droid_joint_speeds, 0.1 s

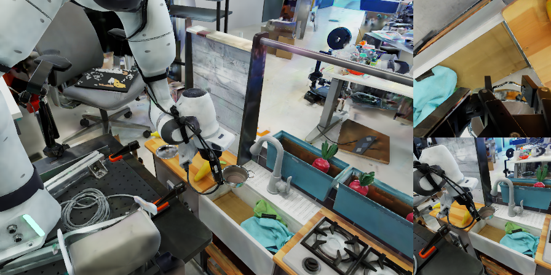R joints 8 49 -10 -126 18 185 16, 538 -74 60, 17 -15 -97, 52 85 -3, 37. Camera 67 -587 743, 51 63 -59, 78 -63 0

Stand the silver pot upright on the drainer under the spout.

[0.09, 0.28, -0.10, 0.53, 0.01, -0.28, 0.05, 0.99]
